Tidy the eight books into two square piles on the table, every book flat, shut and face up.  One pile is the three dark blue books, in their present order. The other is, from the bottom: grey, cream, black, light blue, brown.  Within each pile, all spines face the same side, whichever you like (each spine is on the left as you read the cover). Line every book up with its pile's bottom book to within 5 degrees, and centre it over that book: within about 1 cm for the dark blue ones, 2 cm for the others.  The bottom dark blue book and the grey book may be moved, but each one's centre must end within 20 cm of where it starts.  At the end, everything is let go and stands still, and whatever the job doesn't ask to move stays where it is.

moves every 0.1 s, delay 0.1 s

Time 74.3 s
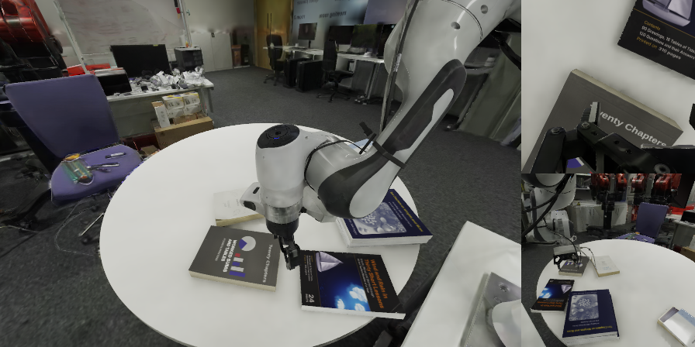C536 R511625331506600501525500403087e599487338

R526507515500543499500
R516518504500531499500
R506528494500519500500
R497537485499509500500
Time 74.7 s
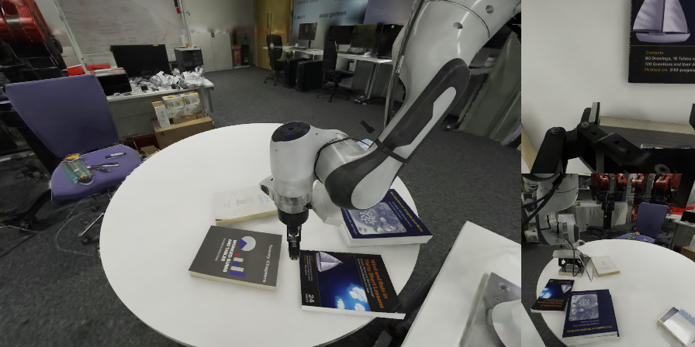C536 R518628338508600500488501401087e600485337

R490544480499504500500
R488536481
R488526485
R489516489
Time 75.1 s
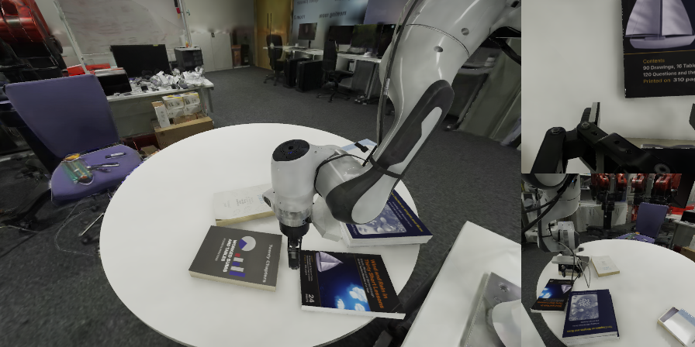C536 R519636336509600500484502401087e596489339

R490510492
R491507492
R492507491
R493507491
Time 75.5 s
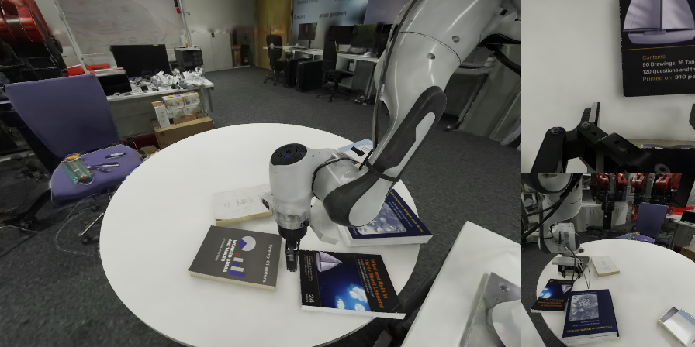C536 R518638335509600500483501401087e595491340

R495505492
R496502495
R498500498
R499498500
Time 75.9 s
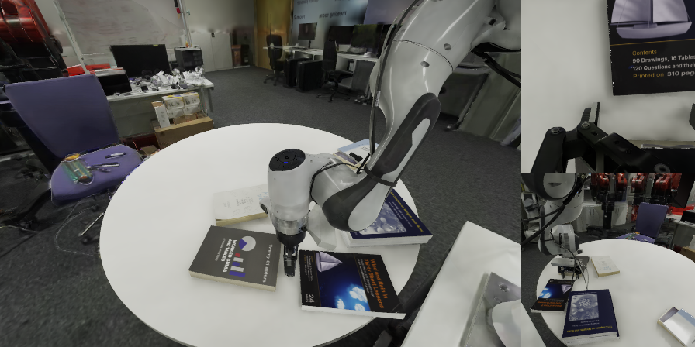C536 R516641333508600498482500402087e594493341

R501497501
R502497501
R503498501
R504498502
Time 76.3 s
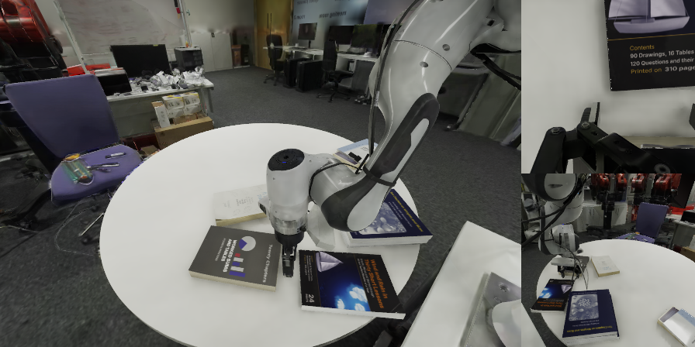C536 R516640333507600498482500402087e594494342

R504499501
R504499501
R503499500
R503499499
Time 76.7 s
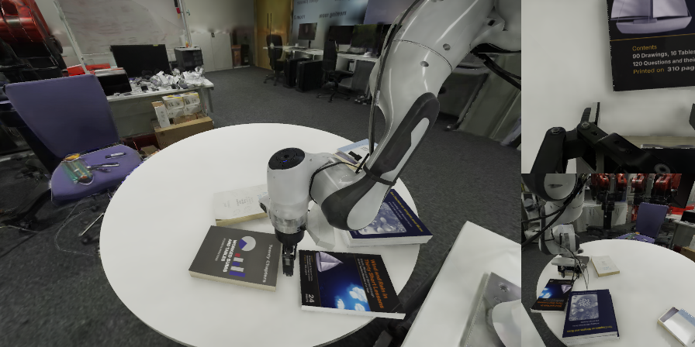C536 R516640333507600498482499402087e594494342

R503499499
R503499500
R503499501
R502499501
R501499501
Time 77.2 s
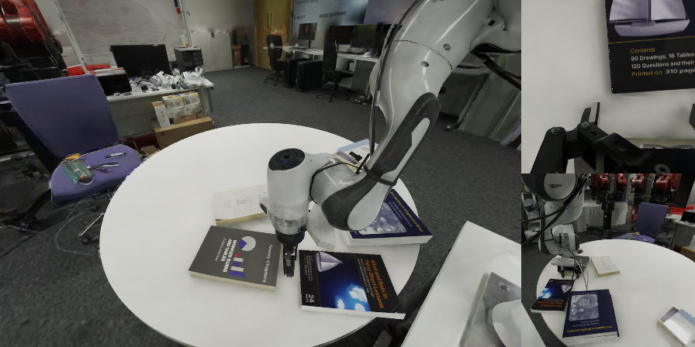C536 R516640333508600498482500402087e594494342

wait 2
R495499502
R489499503
R482498505
R475498507500498500500
R469499508500497500500
R464501507498496500500
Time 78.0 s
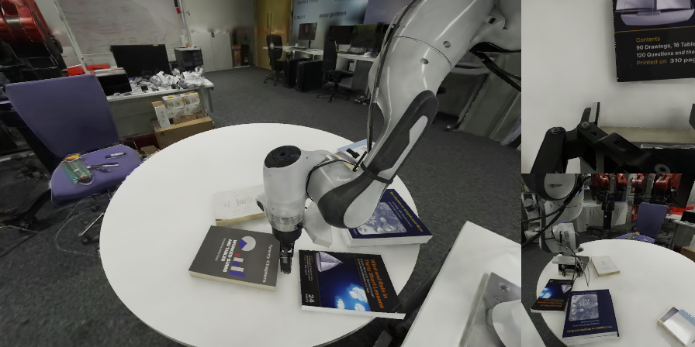C536 R513638335508600500483502401087e593494341

R460504506497495500500
R455507505496494500500
R450508505495493500500
R446509504495493501500
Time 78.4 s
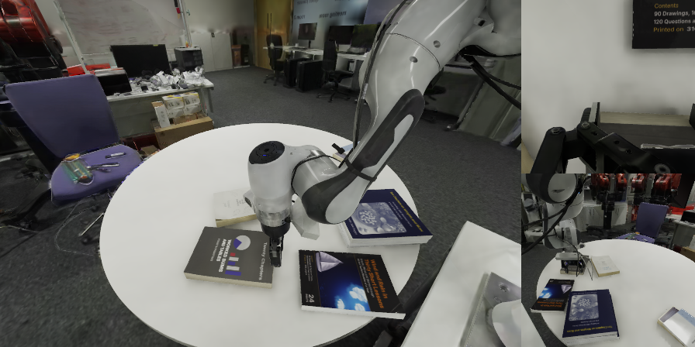C536 R506636339509600504489505401087e590496341

R444511504494494501500
R444512504494494501500
R446512504494494501500
R446512505495493501500
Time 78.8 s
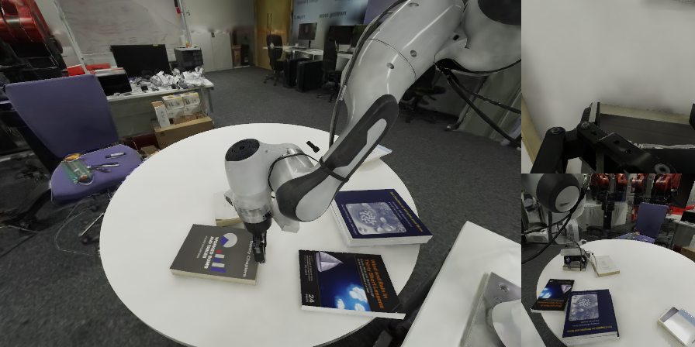C536 R495636341509599504498505400087e585501342

R446511504495493501500
R446511504495493501500
R447512503494492500500
R447512503494492500500
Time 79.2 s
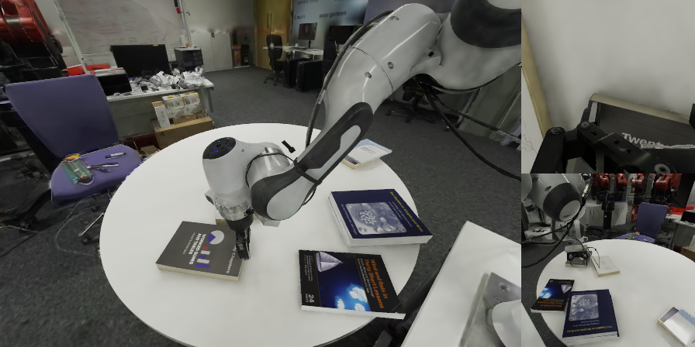C536 R483635344509599505507505400087e578508341

R447513502494491500500
R448514501495491501500
R450517500495491500500
R455519498495491499500
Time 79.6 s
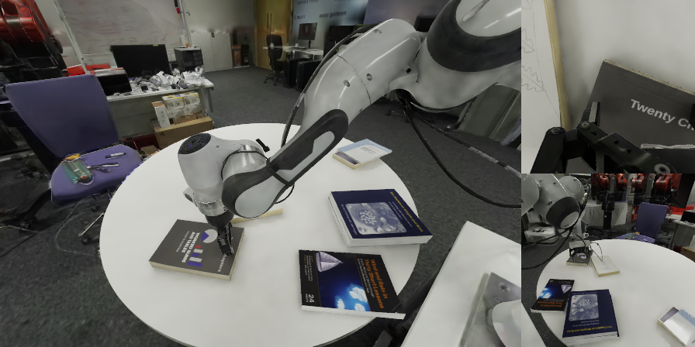C536 R470634346507600506517505402087e572515339

R459519498495491499500
R462519497495491499500
R466518497494492498500
R470518497494493498500
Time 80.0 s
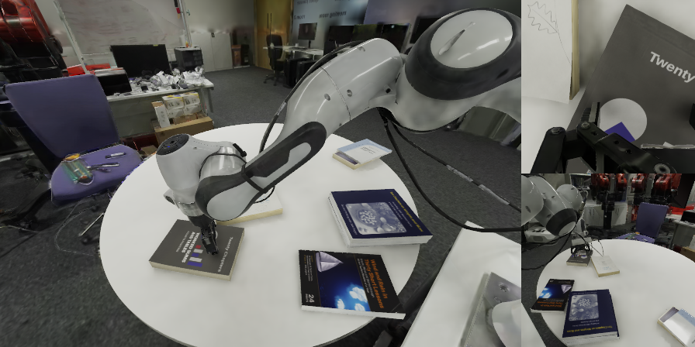C536 R460634347506600507526505404087e565522335

R473518496495493498500
R475519495495494499500
R483518495495496499500
R490517495495498499500
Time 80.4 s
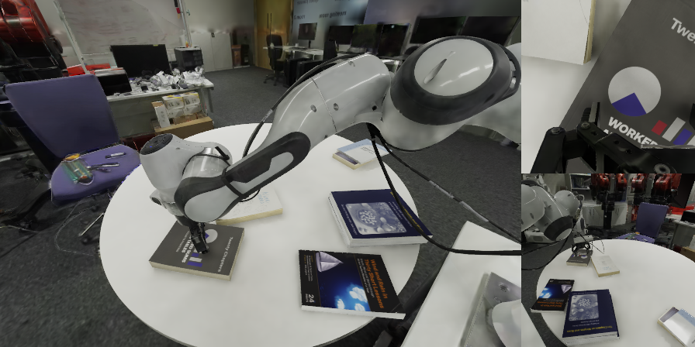C536 R452634347507600507534505406087e560528330

R496517495495499499500
R499517495495500499500
R500517494495500498500
R500516494495500498500
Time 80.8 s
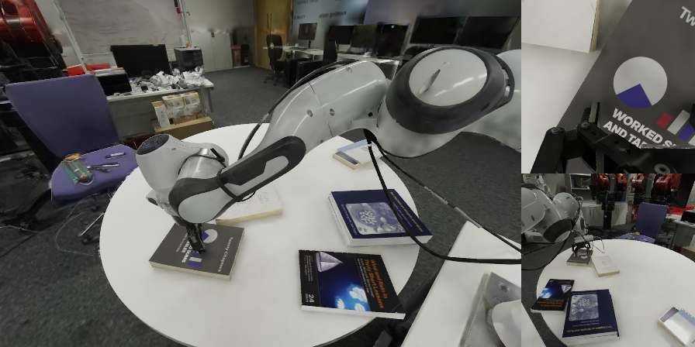C536 R449634348506600507536504407087e558531329

R500516493495500498500
R499514495496500499500
R499512497
R499511497
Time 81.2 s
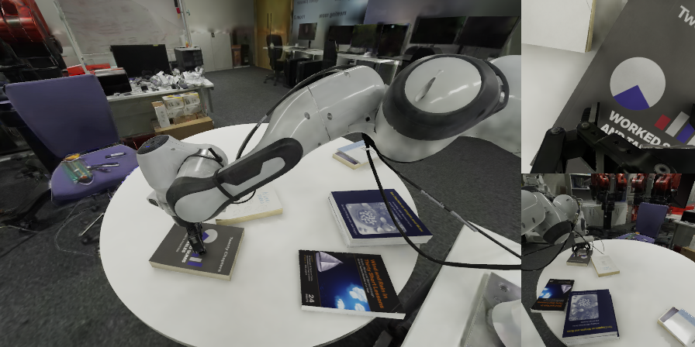C536 R450635347508600503536500407087e557533328

R499511497
R499510497
R499510497
R499510497
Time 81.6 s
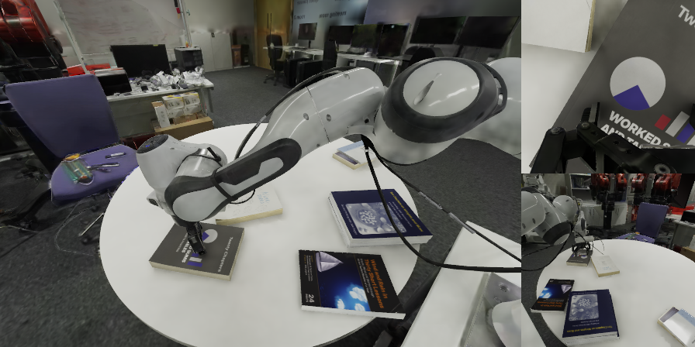C536 R449635347508600503536500407087e557533327

R499510497
R499510497
R499510497
R499510497
R499510497
R501502497
R503493496
R512475495500504501500
R521458493500507501500
R546457491501517501500
R570461490502524500500
R590475488503529499500
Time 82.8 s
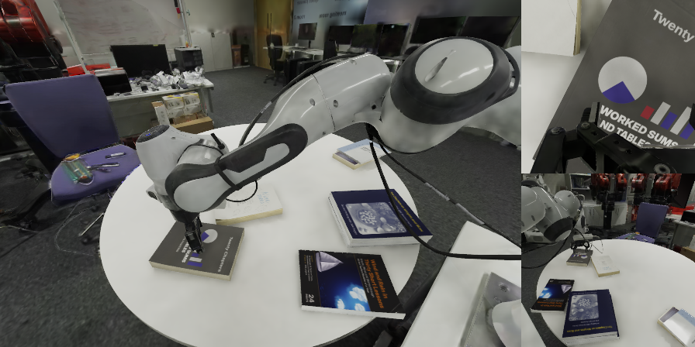C536 R450630344507600500530498405087e560529330

R603488486503532499500
R606501484503532498500
R605509482503531498500
R580507485504521498500
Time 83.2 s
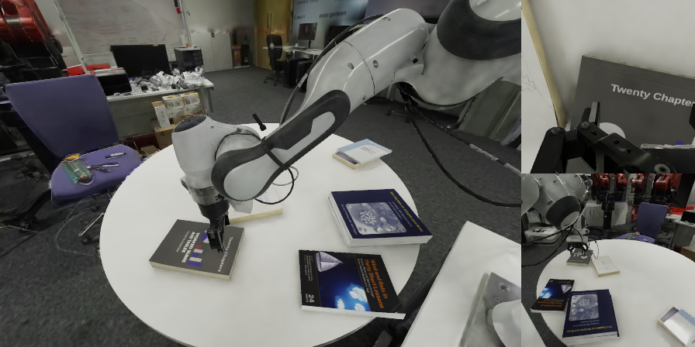C536 R469625342507600497501497400087e574512340

R556501489504513499500
R531509495505507500500
R516520499505504500500
R508533503505503500500
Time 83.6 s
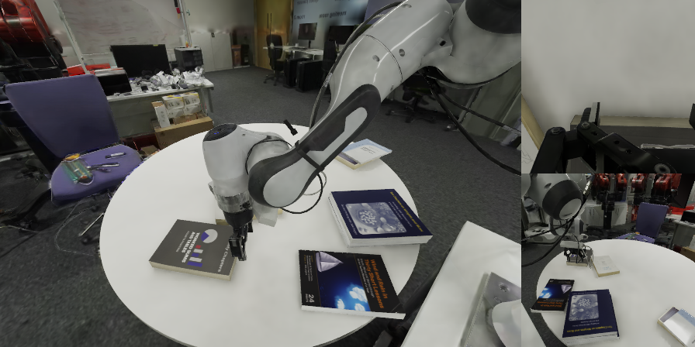C536 R485629338508600495485496401087e583505343

R503542504504502501500
R501533504504502501500
R500521505504502502500
R500509506504502502500
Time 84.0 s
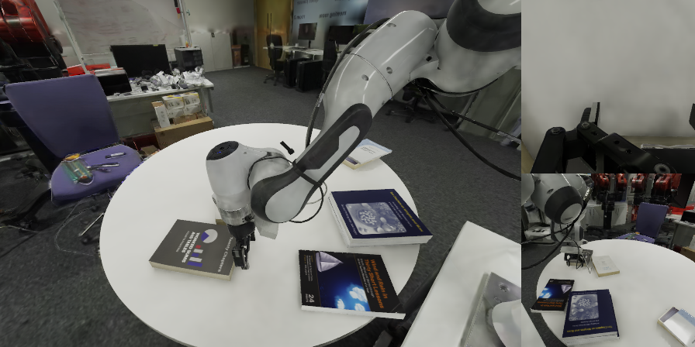C536 R486639337510599495484497401087e580508342

R501502507504501502500
R502500507504501502500
R503500506504501502500
R504500505504501502500
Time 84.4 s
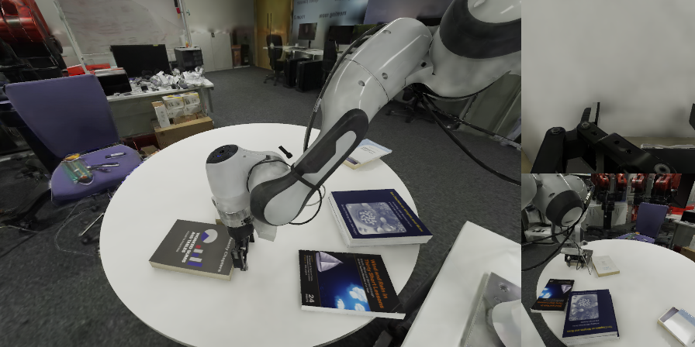C536 R485640338509600496483497401087e579510343

R505500502503501501500
R506499500
R506497500
R504496501
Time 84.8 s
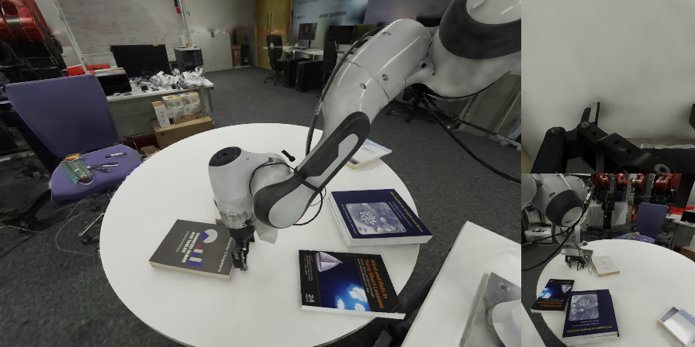C536 R485642338507600497482499402087e579510343

R503496501
R502497501
hold
hold
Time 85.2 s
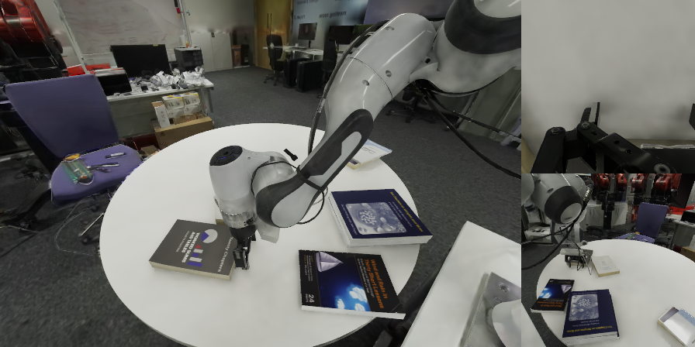C536 R486640339508600499482500402087e579508342

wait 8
R493501500
R487501501
R480500504499498500500
R475500506499496500500
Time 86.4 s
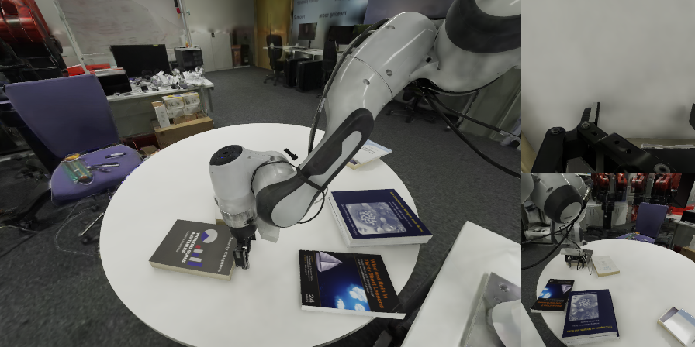C536 R486640339507600499482501402087e579508342

R473501509499493499500
R474502511498491497500
R475503512498490497500
R471504512498489498500
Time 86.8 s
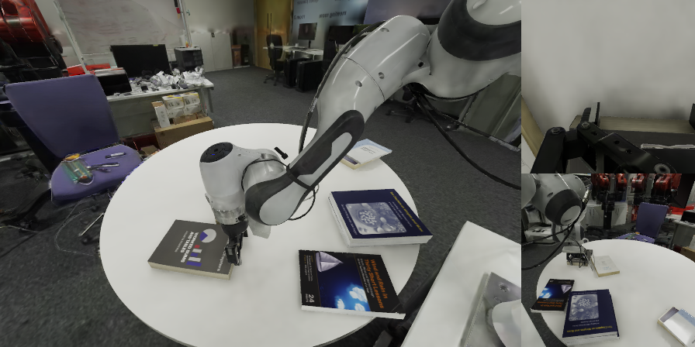C536 R480639342507600501487502401087e576511341

R469504511497489498500
R468504509497489498500
R467504508497489498500
R467505507497489498500
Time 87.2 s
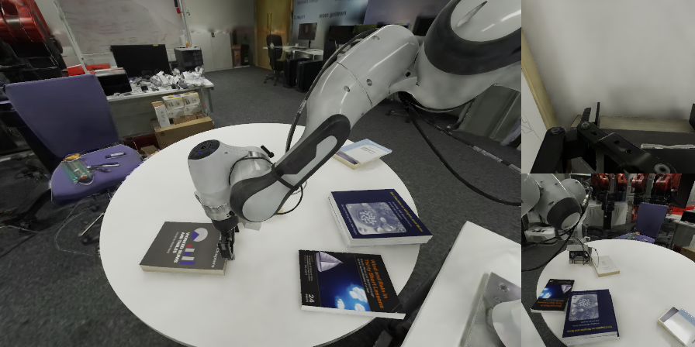C536 R473638345507600503497503400087e573515340

R467505506496489498500
R467505506496489499500
R469505505496490499500
R471506504496491499500
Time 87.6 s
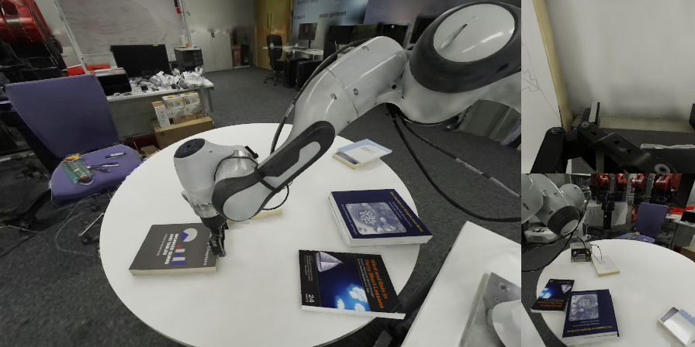C536 R466638348507600504507504400087e568520338

R473506502496491498500
R474506502496491498500
R480506500496494498500
R486507498495496499500
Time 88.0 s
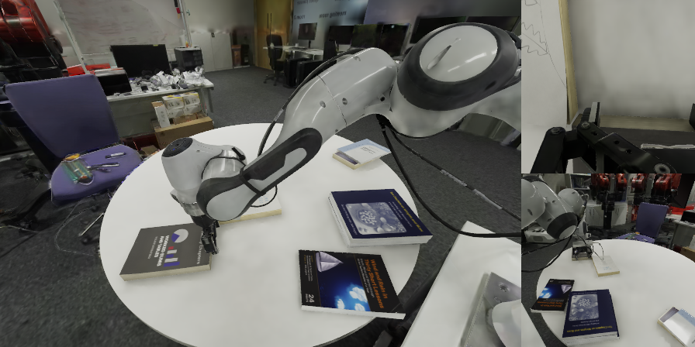C536 R459638350507600505515504401087e564525335

R492507497495498499500
R496506497495498498500
R497505497495499498500
R497505496496499498500
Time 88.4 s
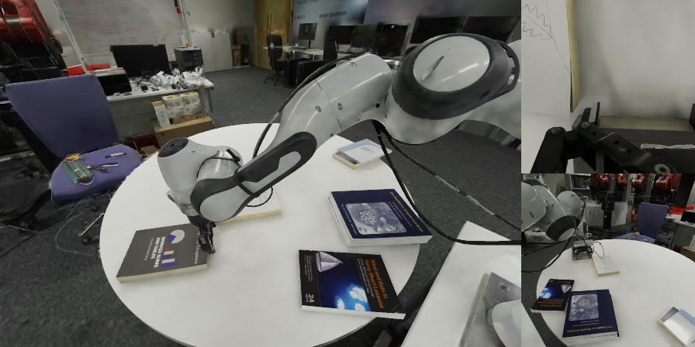C536 R457638350507600505516504401087e563528334

R497505496496499499500
R497504497497499500500
R498502497
R499500498
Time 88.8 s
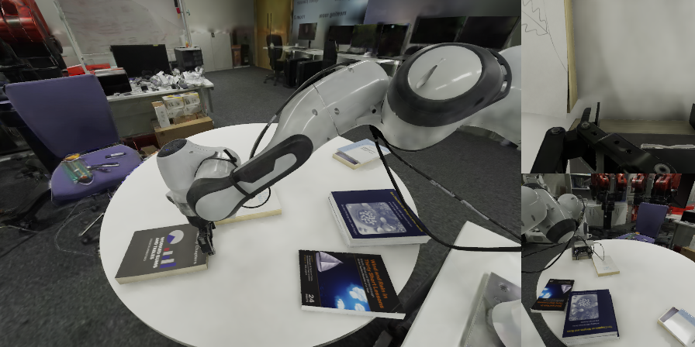C536 R457640350508600502517501402087e562530333

R499498499
R500497499
R500497499
R500498500
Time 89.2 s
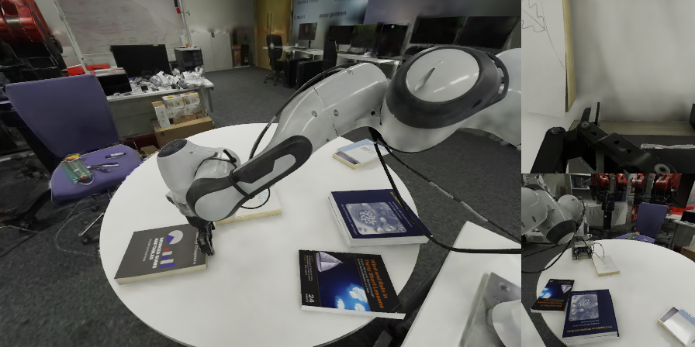C536 R456640349508600501518500402087e562531333

R501498500
R501498501
R501498501
R501498501
R501498501
R510494502
R519489504
R519466504
R518446506
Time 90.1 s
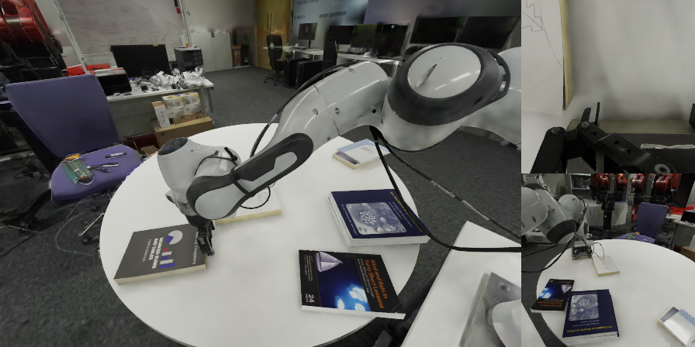C536 R457639349507600500518498402087e563529334

R521449525502488499500
R527462544503474497500
R533480559503464497500
R534493566503460497500
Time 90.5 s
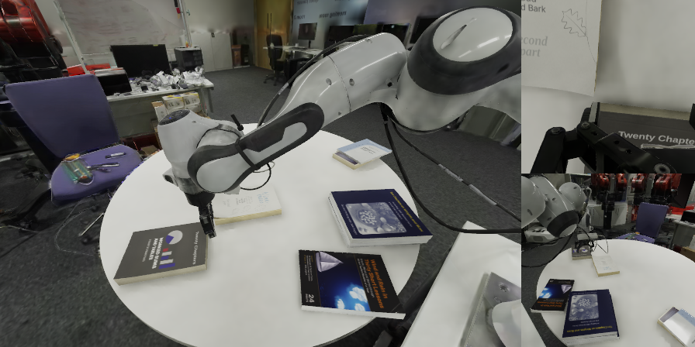C536 R458625354505600501527499404087e567522337

R533500568503458497500
R530501569504457498500
R525501568504456498500
R521502568504456499500
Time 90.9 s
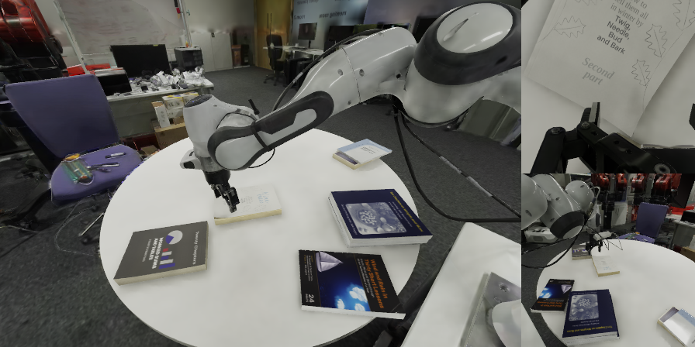C536 R467623375505600504569499427087e574521343

R519505568504456499500
R517507569503456500500
R516511569503456500500
R516515570503457500500
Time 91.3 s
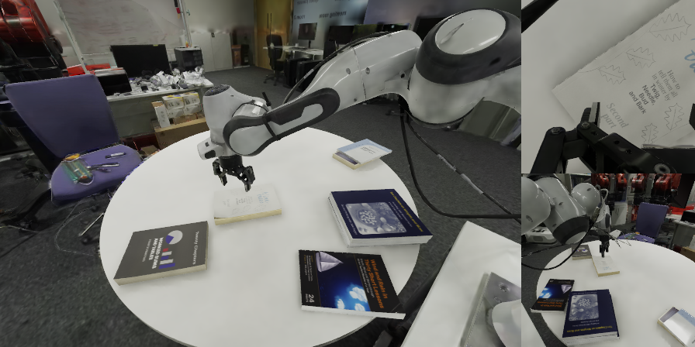C536 R473621392504600507592500460087e578523347

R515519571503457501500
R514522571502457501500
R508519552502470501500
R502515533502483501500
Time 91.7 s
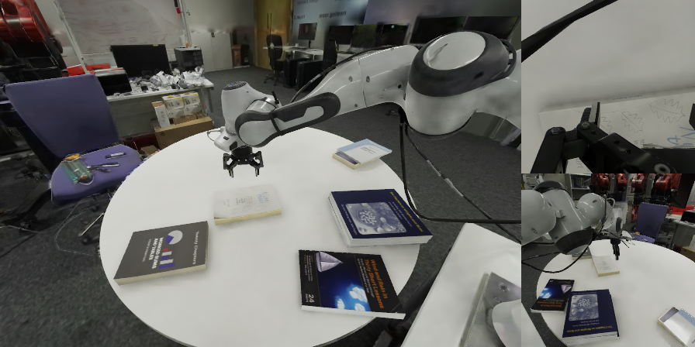C536 R480624413499600508600500509087e581530350

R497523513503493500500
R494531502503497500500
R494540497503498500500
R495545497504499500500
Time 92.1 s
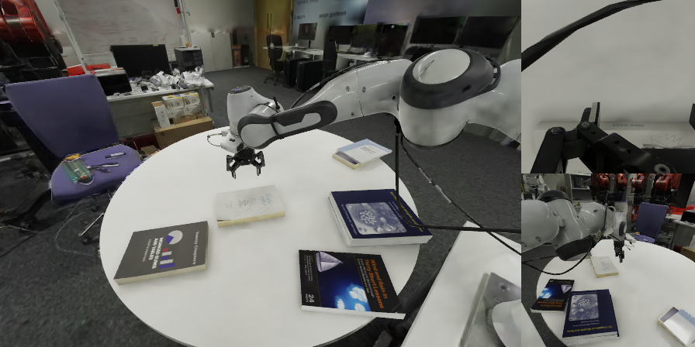C536 R480629416498600506598501519087e580536350

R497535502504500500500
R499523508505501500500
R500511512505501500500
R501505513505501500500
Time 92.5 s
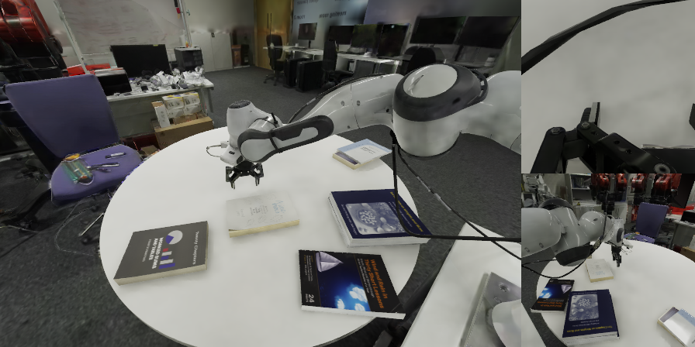C536 R479638413497600505598502520087e579541349

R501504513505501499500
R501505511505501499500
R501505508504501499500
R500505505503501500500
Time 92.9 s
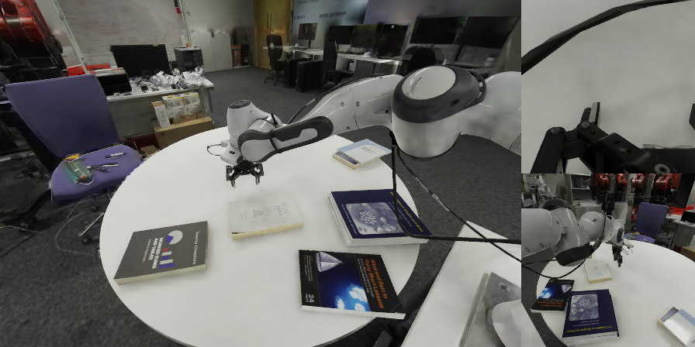C536 R479638415498600508598501520087e578542349

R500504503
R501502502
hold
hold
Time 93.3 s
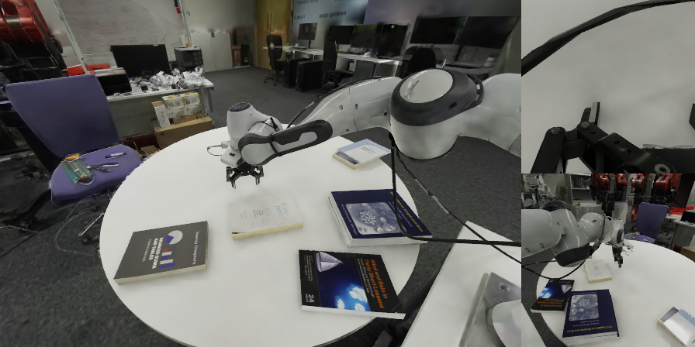C536 R479640416498599510598500520087e578542349

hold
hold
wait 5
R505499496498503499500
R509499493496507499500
